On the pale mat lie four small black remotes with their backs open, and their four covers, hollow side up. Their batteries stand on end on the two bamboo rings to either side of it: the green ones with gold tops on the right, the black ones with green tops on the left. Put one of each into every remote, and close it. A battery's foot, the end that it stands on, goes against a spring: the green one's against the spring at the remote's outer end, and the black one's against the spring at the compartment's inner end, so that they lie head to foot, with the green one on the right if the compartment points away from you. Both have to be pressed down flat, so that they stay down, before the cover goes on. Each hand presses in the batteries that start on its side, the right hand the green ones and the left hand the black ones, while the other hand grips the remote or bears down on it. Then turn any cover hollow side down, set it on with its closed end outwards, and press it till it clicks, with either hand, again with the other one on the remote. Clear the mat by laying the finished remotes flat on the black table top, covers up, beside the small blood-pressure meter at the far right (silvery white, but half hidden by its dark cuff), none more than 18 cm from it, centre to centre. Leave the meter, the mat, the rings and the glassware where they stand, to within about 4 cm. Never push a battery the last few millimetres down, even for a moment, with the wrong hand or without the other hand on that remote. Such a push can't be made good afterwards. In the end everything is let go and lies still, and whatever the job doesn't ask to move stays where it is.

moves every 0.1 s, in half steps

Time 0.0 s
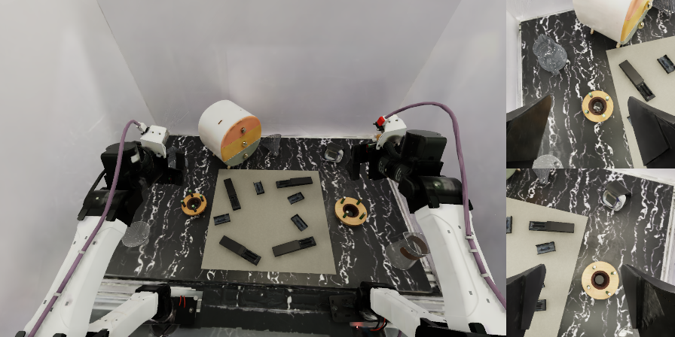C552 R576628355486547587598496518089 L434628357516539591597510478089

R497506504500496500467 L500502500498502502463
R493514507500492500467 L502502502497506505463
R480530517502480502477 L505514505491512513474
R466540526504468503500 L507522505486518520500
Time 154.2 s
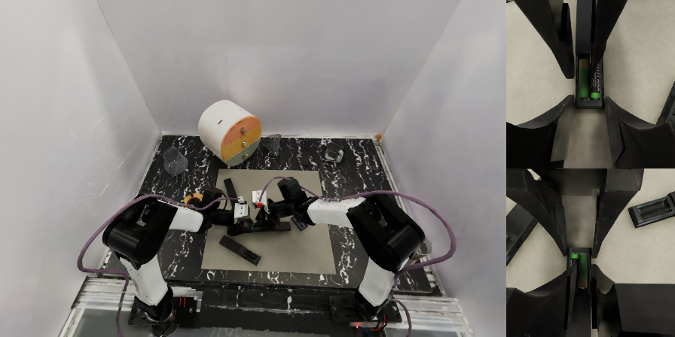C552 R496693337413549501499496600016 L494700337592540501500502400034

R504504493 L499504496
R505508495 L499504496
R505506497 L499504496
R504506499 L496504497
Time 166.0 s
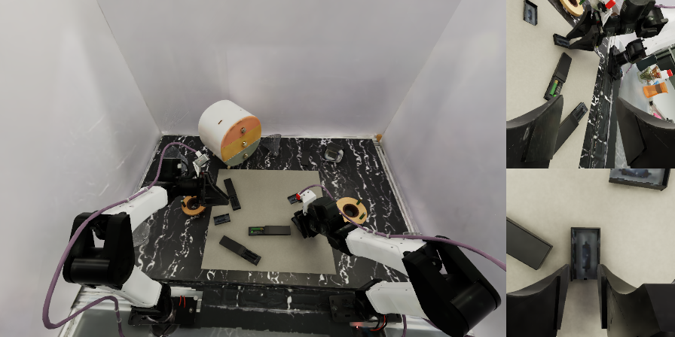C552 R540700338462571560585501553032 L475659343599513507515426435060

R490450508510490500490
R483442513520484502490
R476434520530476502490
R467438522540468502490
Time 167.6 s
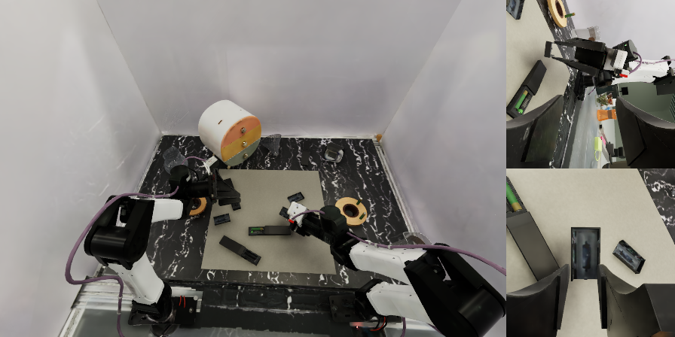C552 R528688340432539562547458578032 L485661347599504515507403477060

R450422517568454507490 L540496522457472481500
R452414517570454508490 L533498521463474482500
R450406517574454508490 L527498518470476486500
R452406515574454508490 L518498514482480490500
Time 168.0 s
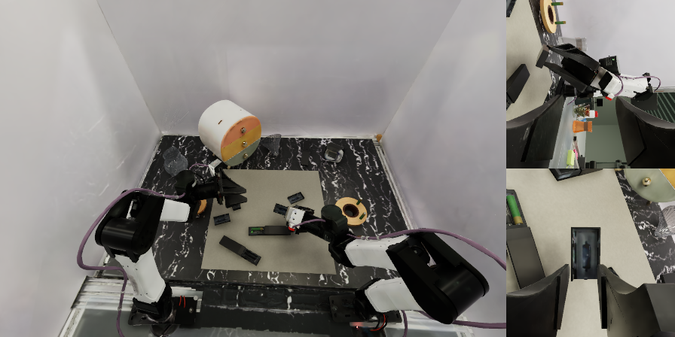C552 R523684343421527555533443575032 L490661349598501522502400496060

R453408511574454507490 L513498509491484494500
R453408509574454507490 L507502505497488495500
R453402511576452507490 L505504503498490498500
R453400511576452509490 L506506501500490498500
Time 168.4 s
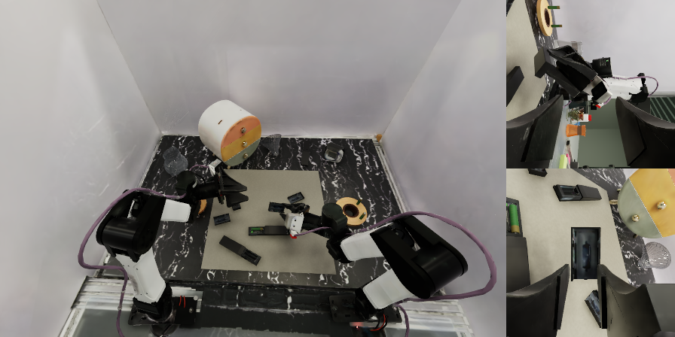C552 R518681344412517544520429567032 L490660350597500524500400499060

R455402510576454509490 L506508501500490498500
R456408504574454507490 L506506501500492498500
R457414500574454507490 L504502503
R460418498572454506490
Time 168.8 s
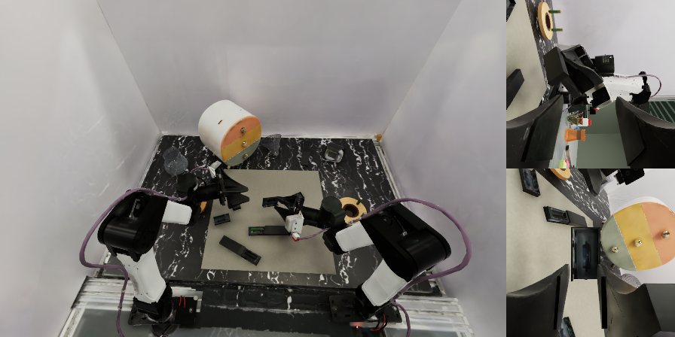C552 R513675346405507530510416553032 L491661350596499527499400499060

R464422497573454504490
R466426495571456504490
R467430493571456504490 L498502498
R476444489556466505490 L498502498
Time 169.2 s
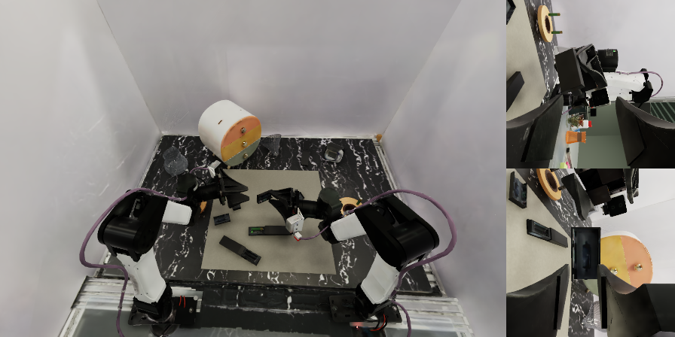C552 R508669348401502513503406533032 L491661350596499528499400499060

R480452488550468504490
R484456489548472503490
R485454493548472503490
R489464496538478503490
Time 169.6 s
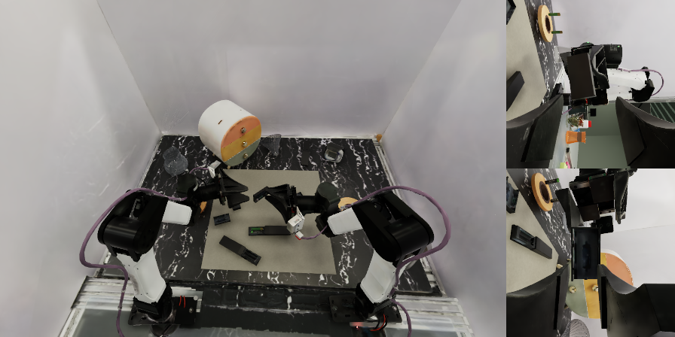C552 R505665347400500503501402519032 L491661350596499528499400499060

R491474494533480500490
R491478494531480500490
R493478495528482502490
R495484493524484501490
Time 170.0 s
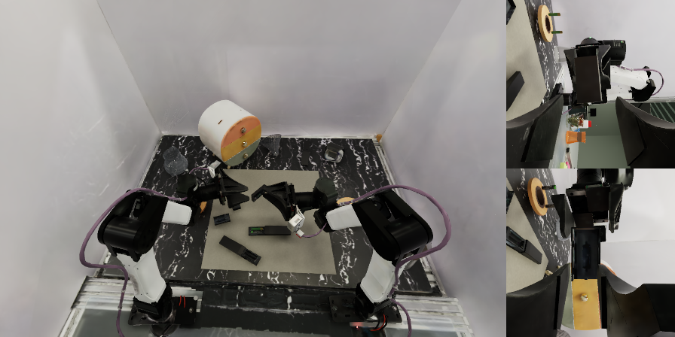C552 R504662347400500496500400509032 L491661350596499528499400499060

R500494490518488502490
R502496490514490501490
R501492494514492503490
R501490496514494503490
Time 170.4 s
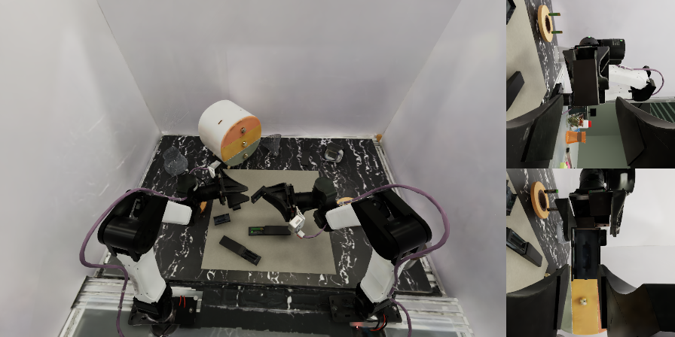C552 R503663347400501492499400507032 L491661350596499528499400499060

R503488496514494503490
R503486496514494503490
R503486496514494503490
R502486498512496502490
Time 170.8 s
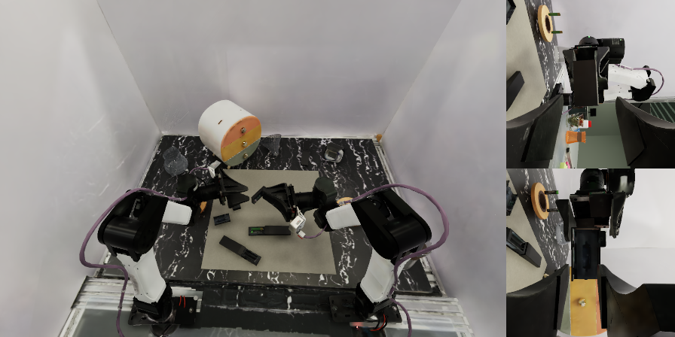C552 R504663346400501491499400506032 L491661350596499528499400499060

R500488500510498502490
R500492500506498501490
R500494500
R500496500
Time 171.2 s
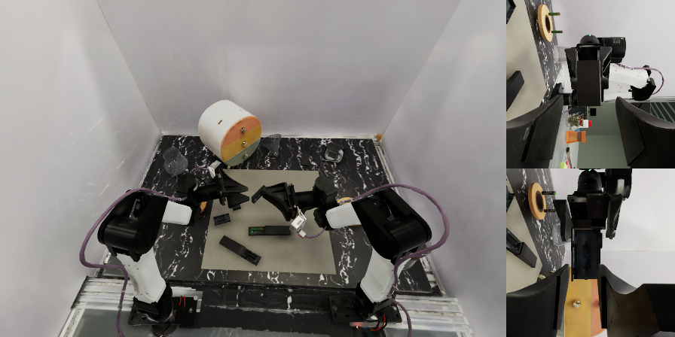C552 R504662346401500490499400502032 L491661350596499528499400499060

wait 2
L505496495502500500500
L510490490
L518490483
L529488475
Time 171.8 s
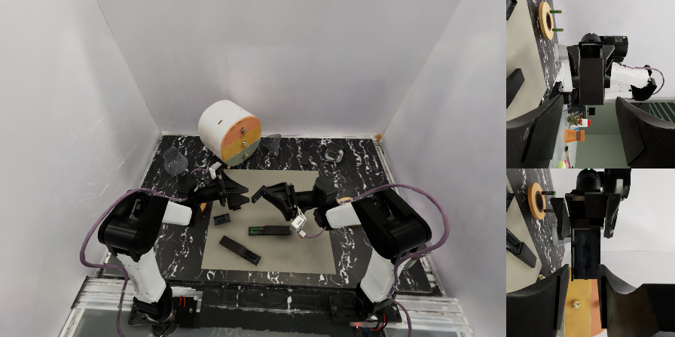C552 R504662346401500489499400502032 L492662349596500527500400501060

L534484472506500499500
L533478476511498498500
L523476486511496498500
L518476491511494498500
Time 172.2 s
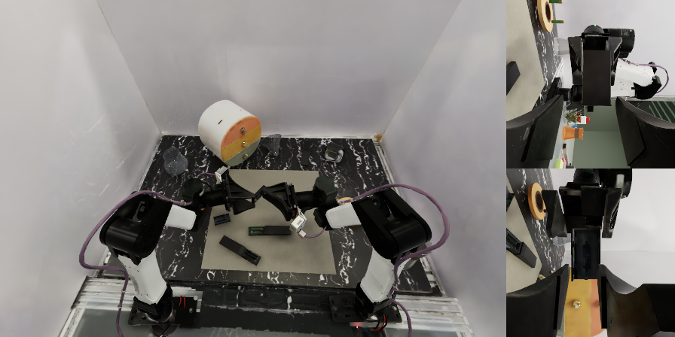C552 R504662346401500489499400502032 L496663345597501525500400503060

L513480496511494498500
L510484500509494498500
L506484501511496498500
L504484501511496498500
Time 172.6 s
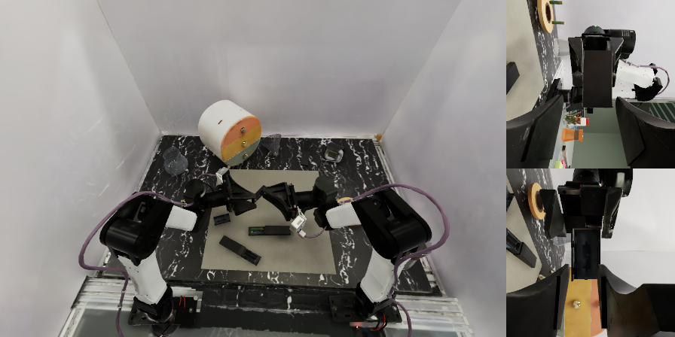C552 R504662346401500489499400502032 L497663344597501526500400503060

L504482501511496498500
L504482501511496498500
L504482501511496498500
L504482501511496498500
L504482499511498498460
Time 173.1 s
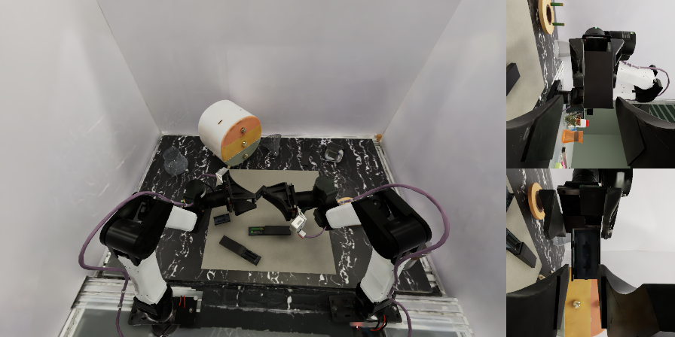C552 R504662346401501489499400502032 L497663345596501527500400503054

L504482499511498498460
L502484500509500498470
R500496500 L502498500502500500486
L502498500502500500486
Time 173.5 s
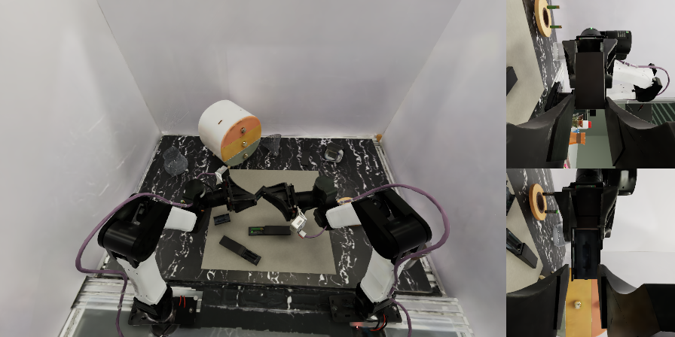C552 R504662346401501489499400502033 L498661345596500528500400500034

L502498500502500500486
R500496500502500502524
R500498500502500500524
R500498500500500500522
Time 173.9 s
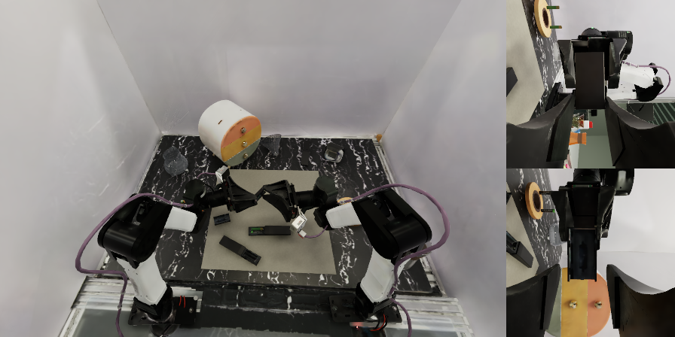C552 R504661346401500489500400500054 L498661345596500528500400499034

R500506500
R500506500
R500506500
R500506500
R505498497498500500500 L495496507
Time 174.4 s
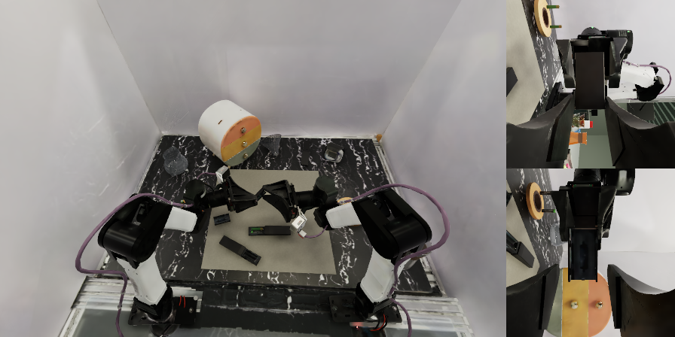C552 R504661346401500489500400500056 L498661344596500528500400498034

R511492494502500500500 L491494513
R525490487 L489492516500500498490
R536496481 L486490520
R546508472494500499500 L483492523506502501490
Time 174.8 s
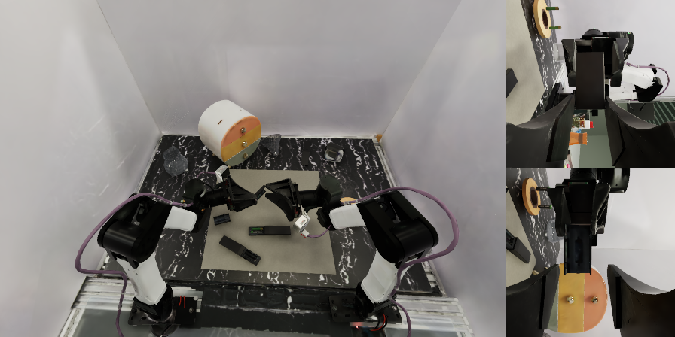C552 R507659346400500491500400499056 L498660345596499528500400497034

R547516467490500498500 L479500522507504504490
R537520467483502495500 L483510515516508509490
R527522469475502493500 L486522507522514513490
R510530471464504489500 L489526502531518516490
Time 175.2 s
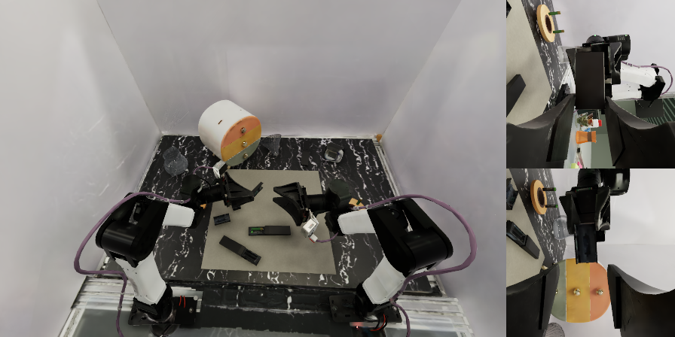C552 R512660343400501493499400503056 L495660348596499527502401490034

R501544474454508487500 L492526498539522520490
R496558479444512485500 L492532498542522523490
R494566480438514484500 L491538496544524525490
R493568484434516481500 L489538494544524525490
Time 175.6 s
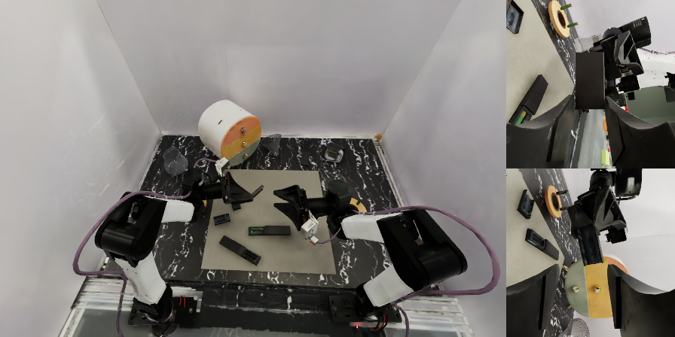C552 R512663340400505497494403524056 L495664348598505518511406467034

R495566485434516481500 L489536494544524525490
R494560487436516481500 L489534492544524523490
R494554491438516484500 L492536490544526523490
R492554490438516484500 L491538486544526523490
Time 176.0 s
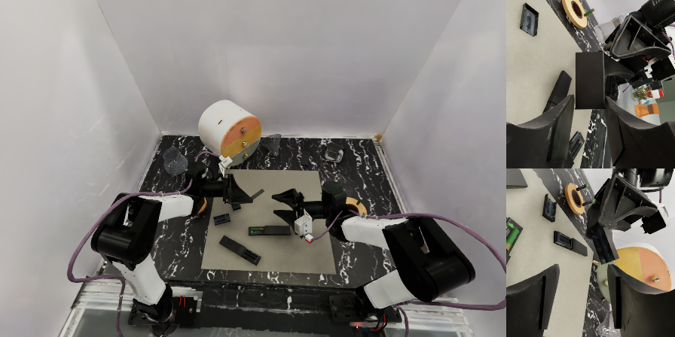C552 R512668339401512502490412546056 L494667348599512512517417447034

R492552490440516484500 L491538486542528525490
R492546490442516484500 L489536484542526523490
R491540492444516485500 L489534484542526523490
R491540492444518485500 L492534480542526523490
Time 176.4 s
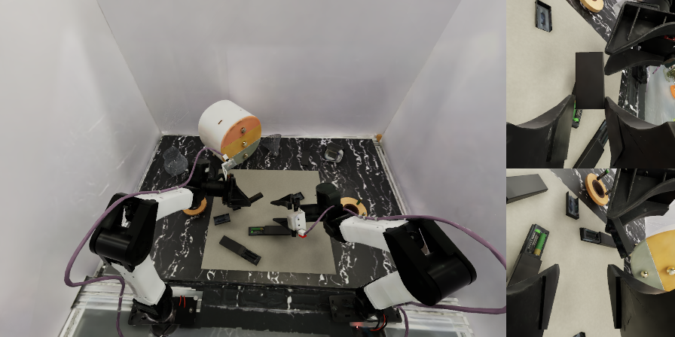C552 R511676337403522506488430571056 L493673348597524505520436426034

R489542492442516482500 L493536482542526523490
R490546490442516482500 L495534485542526525490
R492548490440516482500 L494534487542524525490
R492552488440516484500 L493534486542524525490
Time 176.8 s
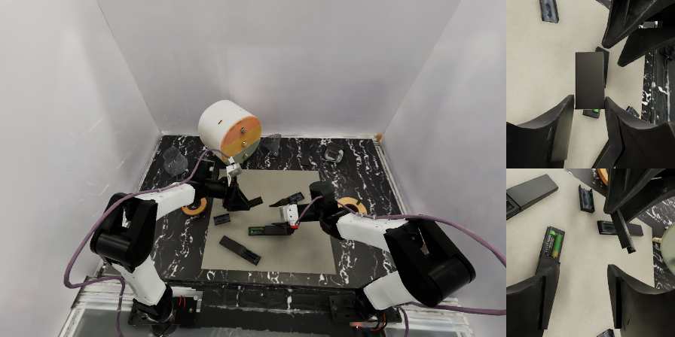C552 R510679336405530507489448585056 L492676348594533502518454413034

R493556486438516484500 L493532486542524523490
R491554484440516484500 L493532486542524523490
R491550484442516482500 L494530487542524523490
R491544486446514485500 L494530487540524522490
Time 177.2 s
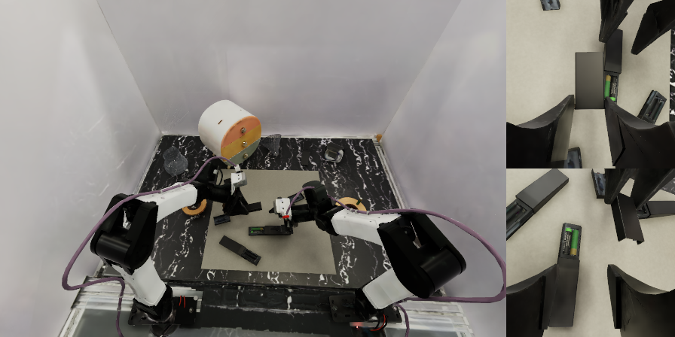C552 R509686334408540505494476597056 L491682346589545500511479403034

R491540486452512486500 L493530486537522522490
R494534489461510490500 L491526486525516517490
R495530485471506492500 L491524484518512514490
R497526485477504493500 L491524482512510513490
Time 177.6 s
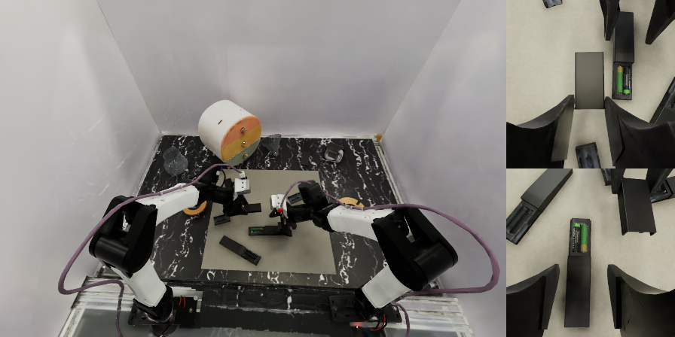C552 R509690333411545503499493600056 L491684347586552503505497400034

R494524487479502494500 L494526478508510512490
R494520489484500497500 L494522476504508509490
R493514493488500498500 L494526476498506508490
R493510495494498499500 L493528474495506507490
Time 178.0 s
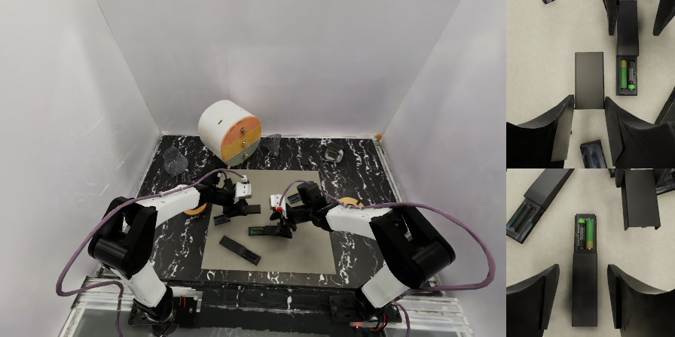C552 R509692332412547501501499600056 L490686347583555504502504400034

R493508496 L496526477493504505490
R493508496 L497524475491504504490
R490506498 L497522475489502502490
R492506498 L498520477489502502490
